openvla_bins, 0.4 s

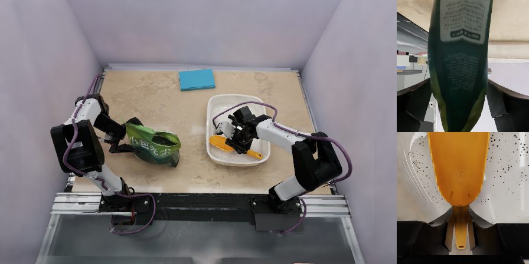R 183 77 977, -27 37 89, 37 -81 45, 22. L -227 39 871, 65 52 55, 22 -83 52, 88. Camera 929, 0 -49 -87

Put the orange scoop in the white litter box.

128 129 128 129 126 129 106 128 128 128 128 128 128 255
